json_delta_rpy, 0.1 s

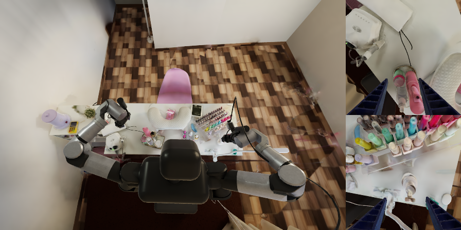R 265 -391 219, 29 6 -96, 21 -98 0, 67. L 355 358 278, 9 15 -98, 87 -50 1, 55. Camera 26 -4 1234, 38 2 -92, 2 -100 -1

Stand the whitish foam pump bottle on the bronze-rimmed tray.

{"right": {"position": {"x": -0.4, "y": -1.5, "z": -1.8}, "grip": 0.66}, "left": {"grip": 0.54}}
